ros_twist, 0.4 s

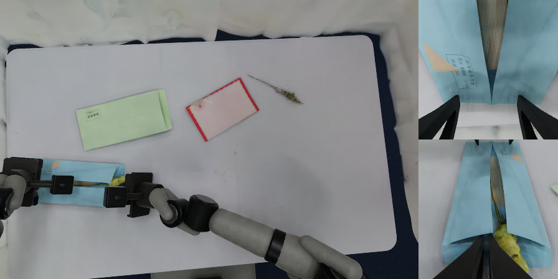R 366 216 20, 13 86 -50, 99 -14 0, 4. L 408 411 19, 4 19 -98, -99 15 -1, 59. Camera 414 17 742, 9 -7 -99, -7 -100 6

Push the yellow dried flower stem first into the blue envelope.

right_twist: {linear: {x: -0.007, y: -0.064, z: 0.030}, angular: {x: -0.14, y: 0.02, z: 0.10}}
right_gripper: {position: 0.023}
left_twist: {linear: {x: 0.000, y: -0.002, z: -0.002}, angular: {x: 0.00, y: 0.00, z: 0.00}}
left_gripper: {position: 0.058}
